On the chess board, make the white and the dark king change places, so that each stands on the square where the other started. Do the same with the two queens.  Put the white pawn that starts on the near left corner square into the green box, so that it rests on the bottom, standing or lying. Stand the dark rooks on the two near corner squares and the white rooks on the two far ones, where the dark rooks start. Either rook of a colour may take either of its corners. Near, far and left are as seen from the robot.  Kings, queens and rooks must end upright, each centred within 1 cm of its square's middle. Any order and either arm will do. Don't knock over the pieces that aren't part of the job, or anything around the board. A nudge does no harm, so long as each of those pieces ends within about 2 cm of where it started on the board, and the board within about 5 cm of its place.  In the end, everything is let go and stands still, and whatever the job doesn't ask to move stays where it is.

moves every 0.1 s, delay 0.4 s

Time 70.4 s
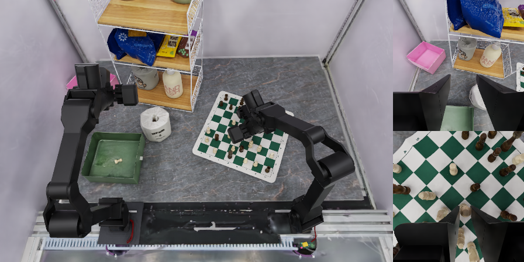C560 R541726384487594531592500540014 L427665390499564576600500502039

hold
R499496500500500500504
R501492500
R501487500
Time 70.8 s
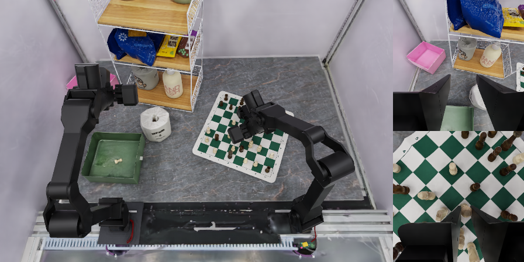C560 R541726384487594531592500540012 L427665390499564576600500502039

R500485500
R499484501
R499485500
R500485500
R500485500
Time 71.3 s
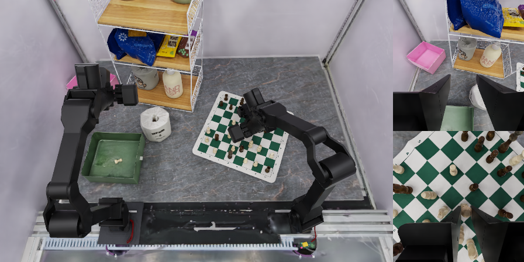C560 R541723384487594531592500540012 L427665390499564576600500502039

R500492500
R499497500
hold
hold
